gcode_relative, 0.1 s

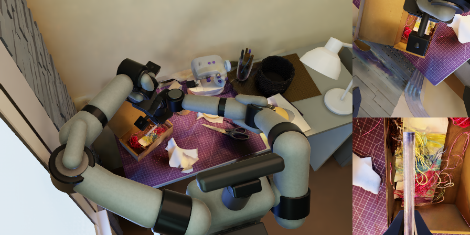R 461 87 119, -5 8 -100, 85 53 0, 8. L 391 153 396, 28 -1 -96, -65 -74 -18, 89. Camera -209 193 1293, 50 -13 -86, -26 -96 0

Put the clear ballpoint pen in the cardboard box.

T1 G91 G1 X3.8 Y10.7 Z-13.4 A0.0 B0.3 C-0.3 S2.2
